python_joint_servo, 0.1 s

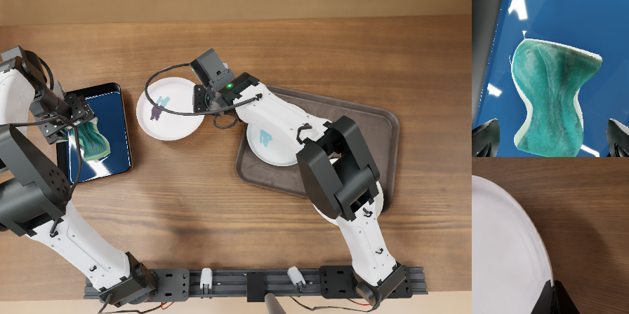R joints 39 135 106 -30 -3 37, 445 115 65, 37 37 -85, 10 -93 -36, 3. L joints 26 123 97 -63 -1 -8, 376 434 75, 2 1 -100, 56 -83 1, 76. Camera 62 33 790, 30 1 -95, -2 -100 -1
right.servo_j([0.676, 2.350, 1.853, -0.529, -0.049, 0.651])
right.gripper.move(0.003)
left.servo_j([0.450, 2.140, 1.697, -1.101, -0.013, -0.137])
left.gripper.move(0.076)

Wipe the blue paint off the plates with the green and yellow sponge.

right.gripper.move(0.000)
left.servo_j([0.449, 2.174, 1.597, -0.998, -0.011, -0.122])
